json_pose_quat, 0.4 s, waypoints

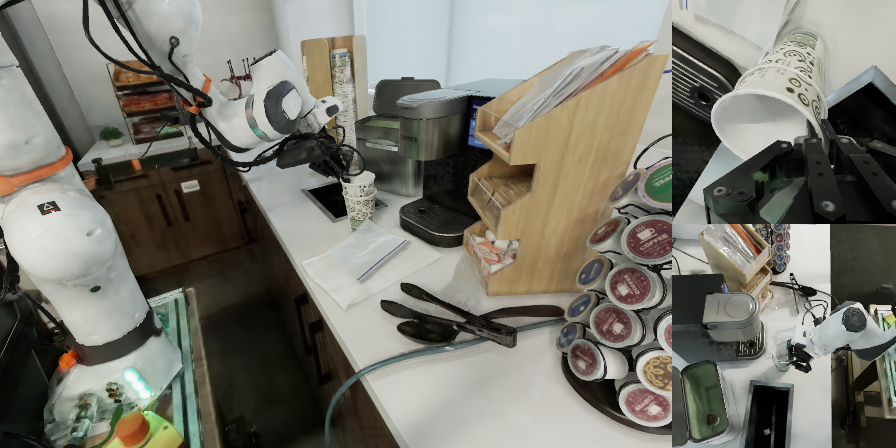R 538 169 437, 47 4 -88, -56 78 -26, 8. Camera 199 -551 762, 34 80 -49, 90 -43 -10
{"arm": {"position": [0.538, 0.169, 0.437], "rotation": [0.233, -0.322, 0.915, -0.063], "gripper": 0.008}}

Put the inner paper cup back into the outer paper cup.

{"arm": {"position": [0.543, 0.172, 0.434], "rotation": [0.234, -0.321, 0.916, -0.061]}}
